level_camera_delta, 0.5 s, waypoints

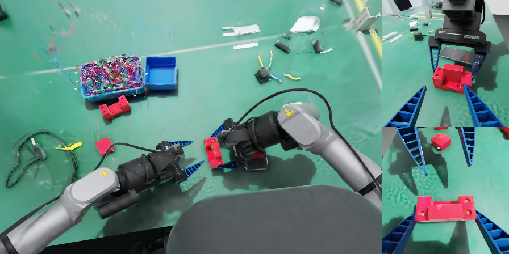R 84 835 180, -67 72 -17, -25 -1 97, 90. L 11 793 164, 82 38 43, 46 -1 -89, 63. Camera 873, 0 95 30, 100 0 0

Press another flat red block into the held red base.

R500500500500500500458 L466497490484459524501
